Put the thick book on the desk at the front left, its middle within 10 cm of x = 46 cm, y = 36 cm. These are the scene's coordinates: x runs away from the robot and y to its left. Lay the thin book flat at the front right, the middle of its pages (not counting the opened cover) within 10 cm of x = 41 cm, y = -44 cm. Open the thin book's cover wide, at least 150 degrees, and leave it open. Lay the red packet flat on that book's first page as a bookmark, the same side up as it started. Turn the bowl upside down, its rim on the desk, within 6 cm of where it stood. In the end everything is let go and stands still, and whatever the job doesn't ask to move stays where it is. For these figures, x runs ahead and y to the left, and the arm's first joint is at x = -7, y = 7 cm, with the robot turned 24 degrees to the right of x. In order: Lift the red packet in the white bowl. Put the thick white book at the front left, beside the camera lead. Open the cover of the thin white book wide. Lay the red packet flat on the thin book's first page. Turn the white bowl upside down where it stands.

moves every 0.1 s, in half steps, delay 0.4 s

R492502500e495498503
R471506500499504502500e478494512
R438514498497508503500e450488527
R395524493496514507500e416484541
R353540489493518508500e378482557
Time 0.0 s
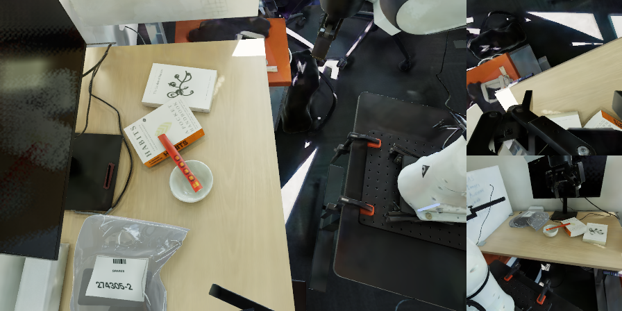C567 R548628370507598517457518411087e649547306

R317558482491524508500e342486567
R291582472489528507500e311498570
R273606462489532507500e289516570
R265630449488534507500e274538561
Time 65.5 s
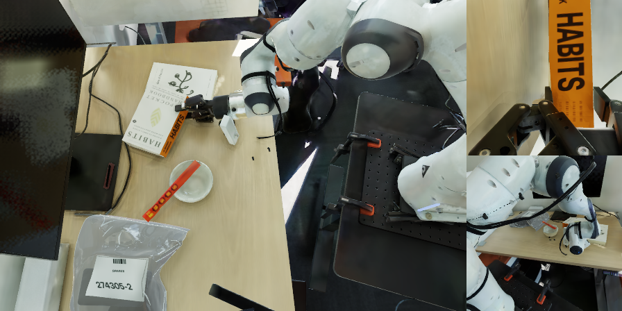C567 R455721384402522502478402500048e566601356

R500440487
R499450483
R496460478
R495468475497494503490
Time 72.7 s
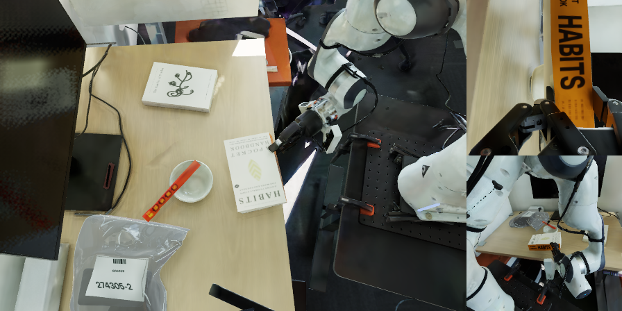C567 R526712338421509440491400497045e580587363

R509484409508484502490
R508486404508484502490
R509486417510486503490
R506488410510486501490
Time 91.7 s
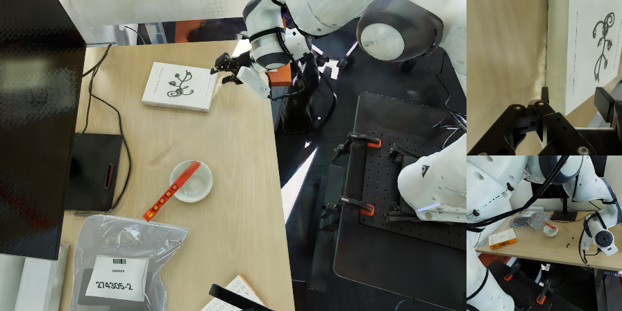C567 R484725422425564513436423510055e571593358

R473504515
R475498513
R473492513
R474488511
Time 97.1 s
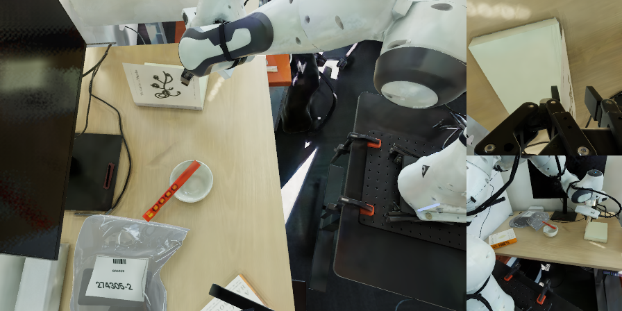C567 R464696396467594504470494405034e566580330

R540492470502480488500
R533494481499486489492
R528494490494490492492
R524494497494492492493
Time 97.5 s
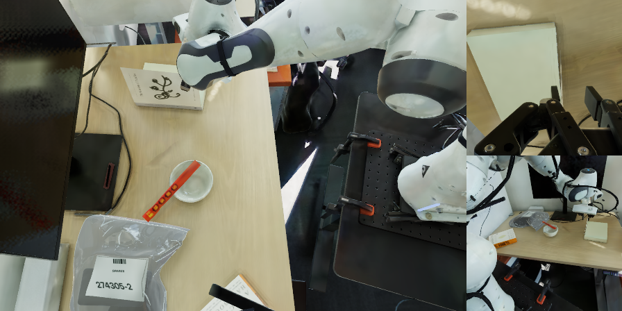C567 R464695393470595507478500402034e566579327

R523494499494492494500
R522494496494492494500
R523498494494494494500
R525498495494494494474
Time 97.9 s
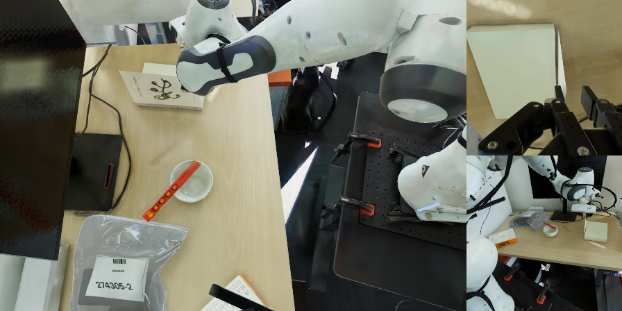C567 R465695392472596508481502402026e566579325

R525498495494494494474
R525498495494494494477
R520498496495494494487
R514496494495496496500
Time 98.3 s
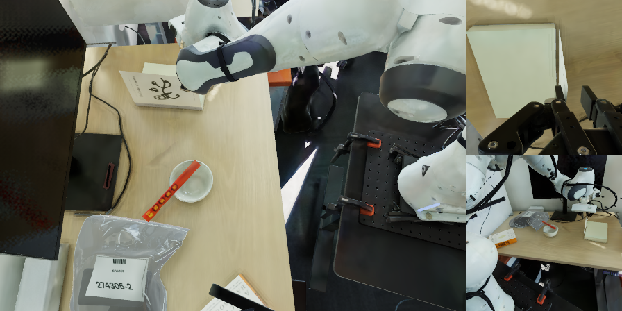C567 R464695392472596507482502402018e566578325

R508496494
R506496494
R501496496
R501496496
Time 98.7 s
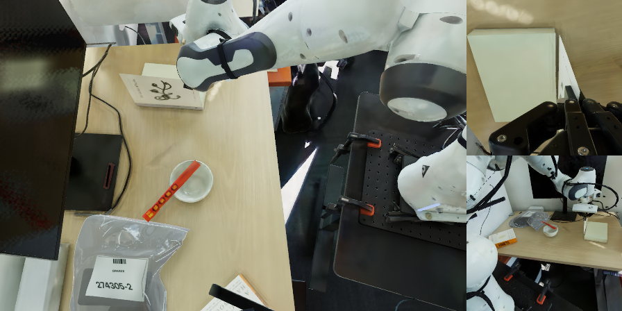C567 R467695392474597505484501401003e566578326

hold
hold
hold
hold
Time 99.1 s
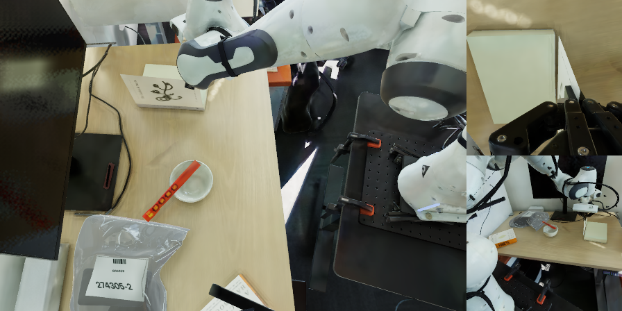C567 R467695392475597504485500401003e566578326

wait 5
R502494501
R506484502
R526486504
R544486507501498502497
R569490513
R588494519
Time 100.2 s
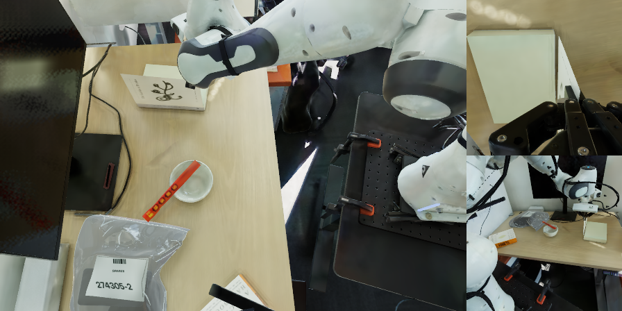C567 R468694392475597504485500401003e567576326

R599494524504498501497
R605494526
R605492526504498501497
R605492526
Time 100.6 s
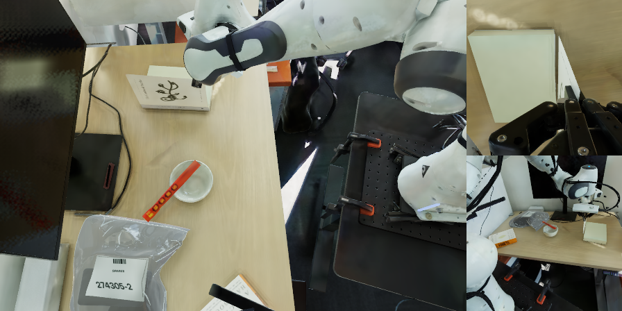C567 R475693392475597502486499401003e571573326

R605492526
R604492528503500503497
R596492527
R588492527505500504497
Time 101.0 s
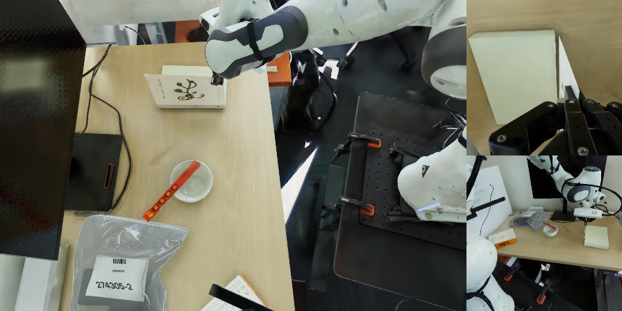C567 R490693394476597501489498401003e577566327

R572494526505500504497
R559498524505500504497
R537496522506502502497
R518496522508502502497
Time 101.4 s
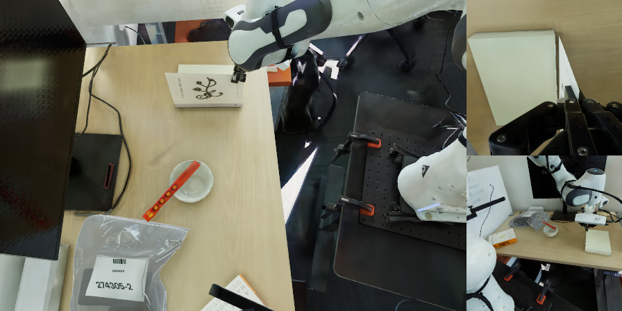C567 R504694395476597500490498401003e584561328

R504496522508504502519
R497498522508504502519
R485504495506504500526
R474514467506502495516
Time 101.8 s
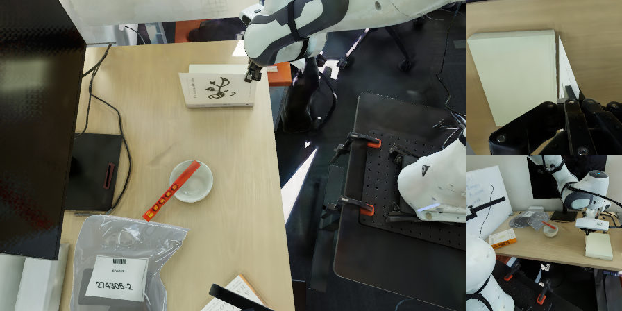C567 R512694396475597499492497400004e588559329

R467520450506504494507
R462528438505506491500
R462536438507506490500
R467538450508506488500
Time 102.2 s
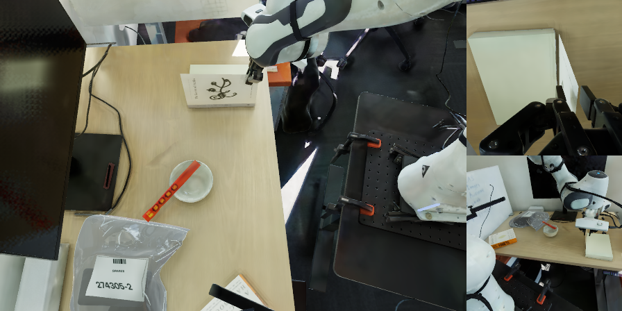C567 R511694394475597499492497400031e588558328

R472552456508506486510
R473562458508506486510
R477566466510506486508
R478576470510506486507
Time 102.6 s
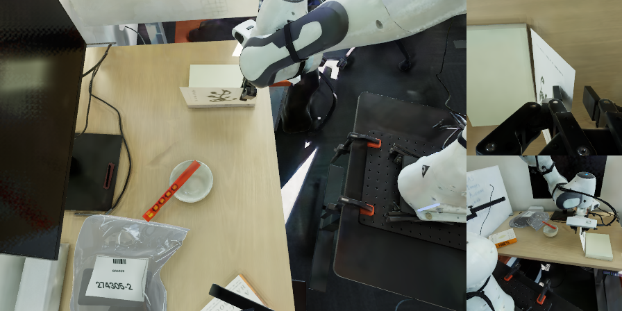C567 R506697379479598497493496400032e585559323

R477584472510506486507
R477582478510506486505
R476582489510506488506
R475578499509506490506
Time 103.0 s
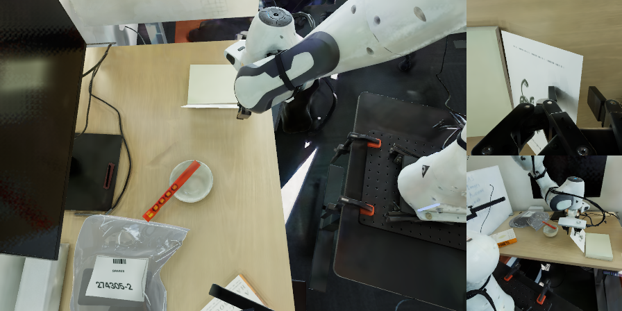C567 R504703370484599496493495400042e582561320

R475572505511508493505
R475560513510508495500
R474554515509508497500
R474548515509508497500
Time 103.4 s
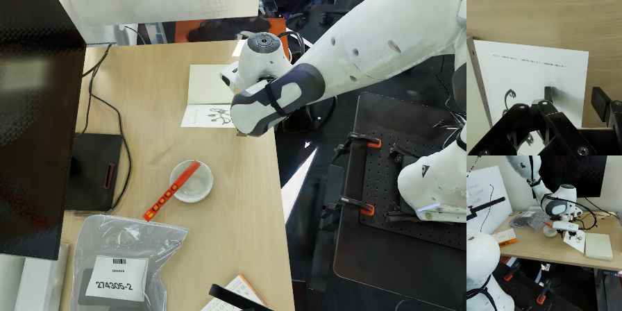C567 R504714362491599496493496400054e576566317

R474544517509508498500
R474540517507508498500
R476540518507506498500
R476540516507506498500
